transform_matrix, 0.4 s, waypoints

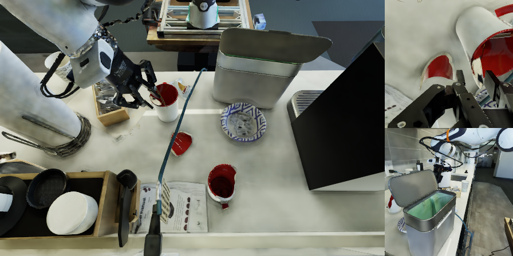R 688 -128 146, -2 42 -91, -86 45 23, 33. Camera 982 5 557, -46 -3 -89, -6 100 0
matrix: -0.509 -0.861 -0.017 0.688 -0.783 0.454 0.424 -0.128 -0.357 0.229 -0.905 0.146; gripper: 0.033

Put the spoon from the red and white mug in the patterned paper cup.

matrix: -0.522 -0.852 -0.023 0.681 -0.780 0.467 0.417 -0.128 -0.344 0.236 -0.909 0.141; gripper: 0.034
